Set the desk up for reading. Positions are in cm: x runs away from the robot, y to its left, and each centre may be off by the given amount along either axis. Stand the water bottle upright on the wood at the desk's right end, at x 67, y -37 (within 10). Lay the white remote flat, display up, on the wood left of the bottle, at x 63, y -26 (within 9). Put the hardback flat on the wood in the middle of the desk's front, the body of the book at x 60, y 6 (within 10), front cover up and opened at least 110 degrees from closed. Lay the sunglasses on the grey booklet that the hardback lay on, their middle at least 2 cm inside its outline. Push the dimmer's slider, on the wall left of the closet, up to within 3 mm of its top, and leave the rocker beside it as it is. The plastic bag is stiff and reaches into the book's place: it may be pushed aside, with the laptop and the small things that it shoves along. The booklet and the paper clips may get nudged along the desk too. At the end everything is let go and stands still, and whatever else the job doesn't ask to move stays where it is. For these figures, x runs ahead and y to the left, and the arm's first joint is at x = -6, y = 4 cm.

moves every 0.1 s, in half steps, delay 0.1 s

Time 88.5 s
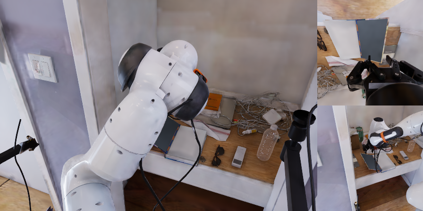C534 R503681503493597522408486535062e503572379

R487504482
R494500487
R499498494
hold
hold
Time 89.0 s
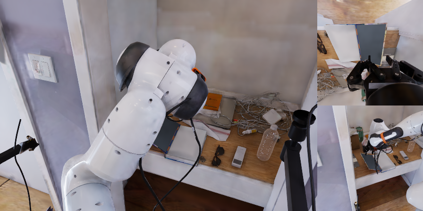C534 R501682500493598521408486535062e502571378

hold
hold
hold
hold
hold
hold
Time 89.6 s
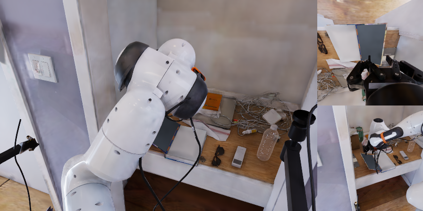C534 R501682500493598521408486536062e502571378

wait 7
R504506501e503504504
R518520496498498502500e503506508
R540540486494498503500e502510514
R565562477493498505500e501514522
R591578471493496505500e498518531
R612584466495494505500e497520535
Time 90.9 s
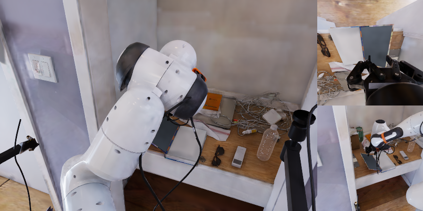C534 R509689495492598516409486538062e502572380

R632584461496494501500e493522539
R649578455498496498500e491520540
R660566449499496494500e489520540
R668552446501494490500e487518538
R668536444504494485500e485516536
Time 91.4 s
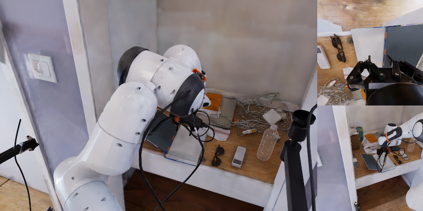C534 R542703483493599513409489540062e500575385

R664520447503494481500e484514532
R650508449505494481500e484512531
R629498456503492481500e486510526
R600496466504492483500e487508522
R566500479502492488500e491508519
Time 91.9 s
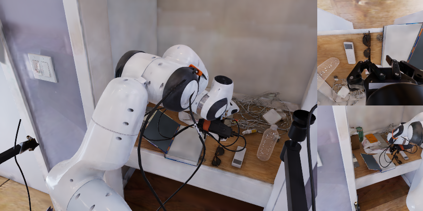C534 R568701473503599515409497541062e498575388

R533508491501492492500e494508515
R512514498499492496500
R500518502500492498500
R498520502500492498500
R500520500500494498500
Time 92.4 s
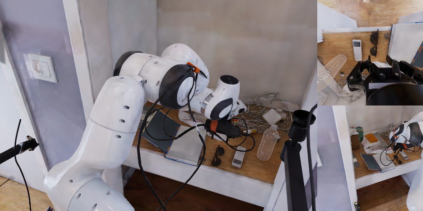C534 R572700472506599516408499540062e497576389

R500520500500494498500
R500520500
R500516498
R500510498
hold
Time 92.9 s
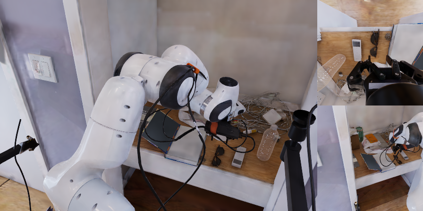C534 R572703472506599516407500537062e497576390

hold
R500496500
R500496500
R500496500
R500496500
R500496500
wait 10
R494526487500504500500
R492552475500508500500
R492582469500510500500
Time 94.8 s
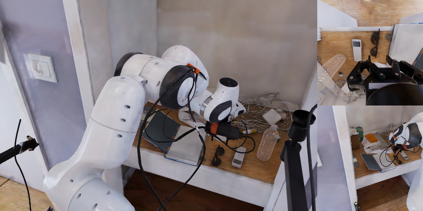C534 R571705470506599516408499539062e498578391

R494604469500510500500
R499598480500508498500
R503584492
R506554501
R507530505
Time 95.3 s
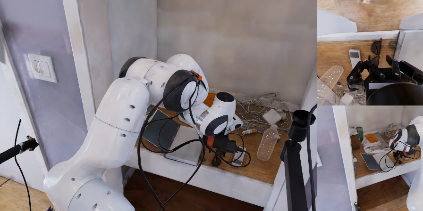C534 R570718466506599514409500541062e500581393

R507514509
R506508511
R506508511502502500460
R505508509502502500460
R505510509502502500460
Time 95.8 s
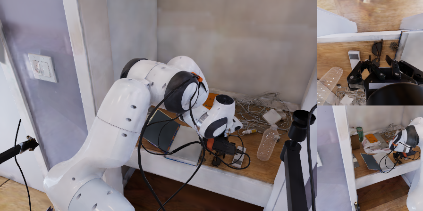C534 R570719466507599515409500541046e500582394

R503510508502502500460
R503510506502502500460
R502506502500500500468
R502502500500500500477
R502498500500500500486
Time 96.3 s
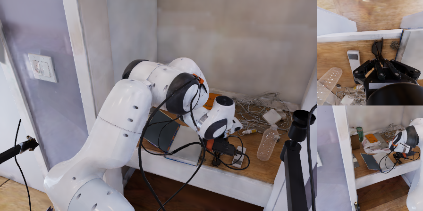C534 R571720467507599516409500542005e501583394

R500498500500500500495
R500498500500500500495
R498498498500500500495
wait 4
R498470500
R498442500
R496416513
R491398521
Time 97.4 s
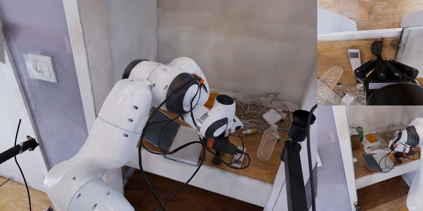C534 R572714470508598518410500543005e500581393

R486414526
R482438527494498503495
R486468514492498503495
R490488501492498503495
R495496491492498501495
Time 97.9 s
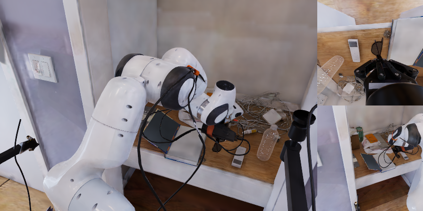C534 R570705475507598519410499543005e498578392

R496498488492498501495
R496498488492498501495
R497498490492498501495
R497496492494500501495
R497496496
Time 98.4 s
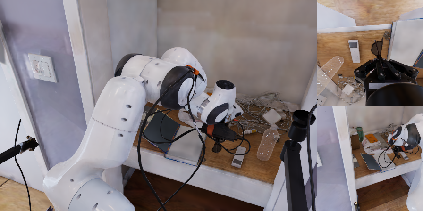C534 R570705474507598516409499542005e497578392

R498496498
hold
hold
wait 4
R476490519501498504495
R455484539503498508495
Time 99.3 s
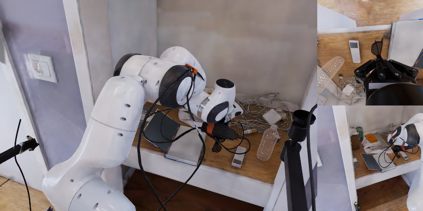C534 R570705474507599515409500542005e496578393

R417470572506498511495
R389460598508498517495
R368454613511498521495
R361450620511500523495
R363450620511500523495
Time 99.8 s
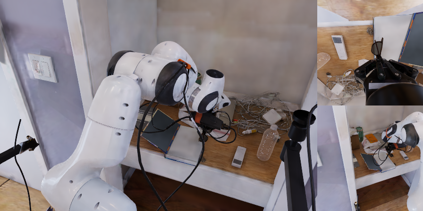C534 R551698490498598518409490540005e492576394

R365452620511500523495
R368456622513500522495
R370460623511500523495
R370468625511502521495
R371476631509502519495
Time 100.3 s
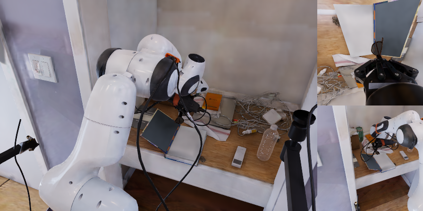C534 R521686513485596524410477538005e485577399

R372490637508502517495
R372500641508502515495
R373510645506502511495
R375516647505502509495
R390540639503502506495
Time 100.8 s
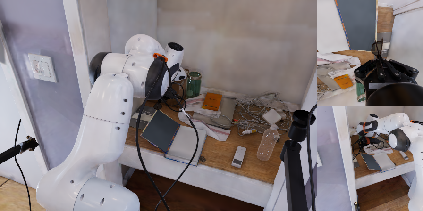C534 R497683533480594526412471537005e480584407

R409564628
R448616602
R481658579
R506670558
R519664546
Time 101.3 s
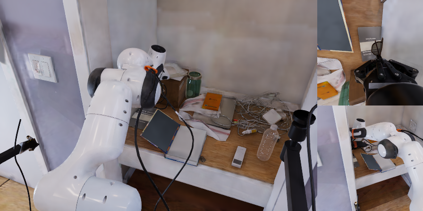C534 R483699547478594524412470537005e475601417

R522626541508504499495
R518592540510502499495
R515554534510502499495
R510528531510500499495
R510516525508500499495
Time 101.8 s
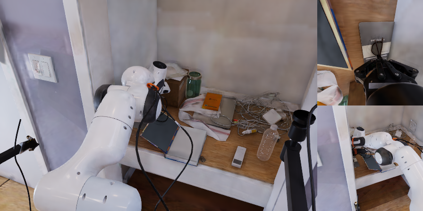C534 R484714550478594524413470538005e476616422

R509514521508500499495
R508516515506500499537
R508520511506500499537
R507520509504500499536
R505516509504500499527
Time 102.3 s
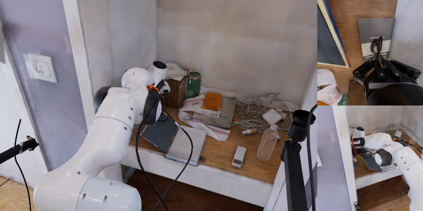C534 R485715552479594526413470538027e476618422

R505508507504500499518
R503502504502500500510
hold
R500494498
R500496498
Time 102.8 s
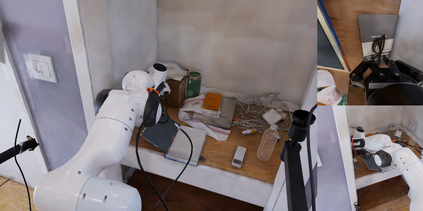C534 R486716553479594528412470538042e476620423

R499498496
R499498496
R499498496
R497498496
R497498496
R499498496
R499498496
R499498496
R497498496
R497498496
R499498496
R499498496
R499498496
R499498496
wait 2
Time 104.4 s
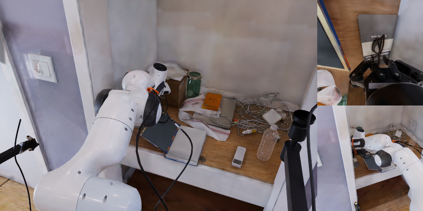C534 R486716552479594527413469538042e476620423

hold
hold
R499472494
R501442492
R502390486
R503348479
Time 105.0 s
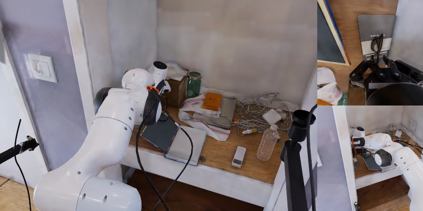C534 R486707553479594528412469537042e476612420

R504326457
R505320437
R508342396497502496460
R509368361497502494460
R508402327499502490461
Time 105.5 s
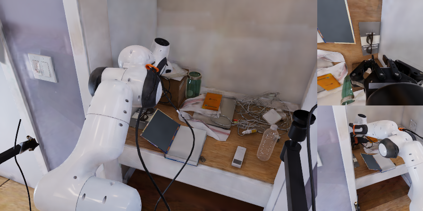C534 R489675543480594529412470537025e475588409

R509426307500500488470
R502454286498500486479
R493486263494500487488
R478502257494500487500
R468500260496500486500
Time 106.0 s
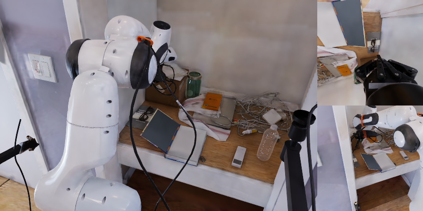C534 R492656514487594531411475537000e470562382

R454478276500502484500
R448444301505502481500
R438404333513504478500
R429380352517508477500
R421372366521510477500
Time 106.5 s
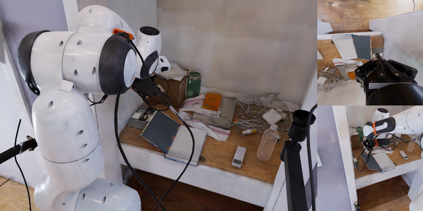C534 R482647479494595530410482539000e459552348

R419370368521510477500
R414368375519510475500
R409364384517510475500
R398360403517510475500
R388356421519510475500
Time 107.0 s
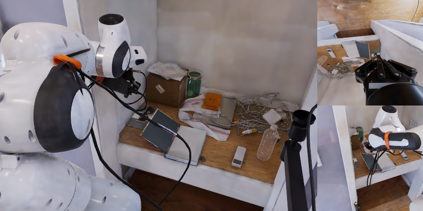C534 R464626456505593537410488542000e447556316

R378356451519512475500
R369356472519512477500
R361358499517512477500
R351356521517510479500
R342362540515510480500
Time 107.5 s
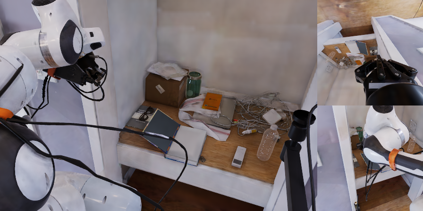C534 R439606448518588544412495547000e438564302

R338370553516510482500
R330392570518512481500
R324412585520512481500
R320444600522512481500
R315468609524510483500
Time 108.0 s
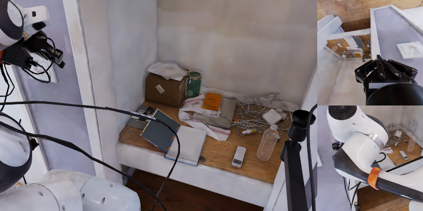C534 R414595453532581550415501552000e429564308

R318494616526510486500
R321508620529508488500
R336508614527504492500
R349502606528500496500
R375484586524498501500
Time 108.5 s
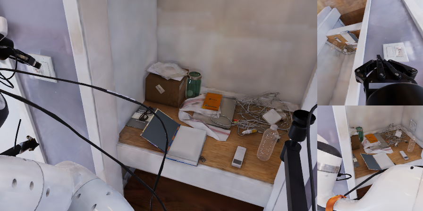C534 R389605468547569555420507560000e416564324

R393470570523496503500
R416452552519494505500
R435444537517492506500
R443440528517492506500
R449442523515492506500
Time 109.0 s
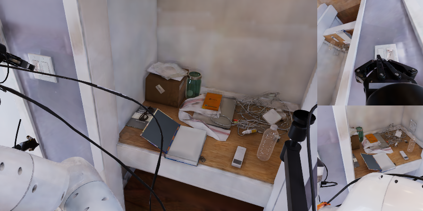C534 R382608474549567556421506561000e409567332

R448442521515492506500
R450444521515492506500
R454450519513492506500
R464464515509492505500
R477478511505494503500
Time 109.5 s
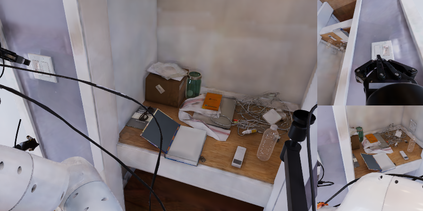C534 R376602476546564562419501559000e409567333

R491492507
R499500504
R500504500
R500506498
R500506498
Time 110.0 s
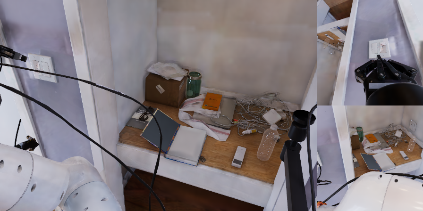C534 R375601477545564562419500558000e409567334

R500504498
R502502498
hold
hold
hold
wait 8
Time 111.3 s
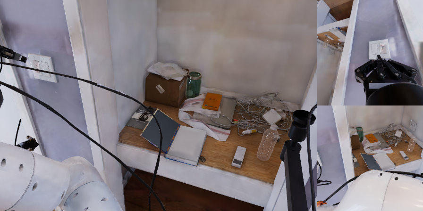C534 R375601477545564562419500558000e409567334

hold
R499522508508502497500
R494546517513502492500
R490588530522502483500
R485620540531502475500
R489624548534504471500
R497616553536506471500
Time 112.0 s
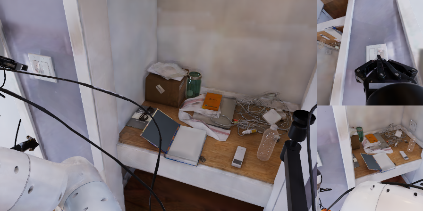C534 R372616480546556569417499556000e403572333

R508580557531506475500
R513550561524506481500
R514522557514504488500
R511508551509504493500
R506502542506502497500
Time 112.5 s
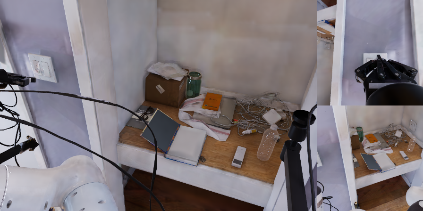C534 R374628488553542574419501558000e392585333

R499500535
R496502527
R493504523
R493500521
R493494519
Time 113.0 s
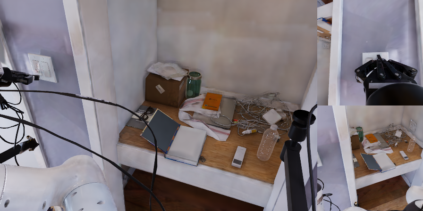C534 R375627490553541574419500558000e391586334

R493484519
R494474517
R496464517
R498458514
R498454512
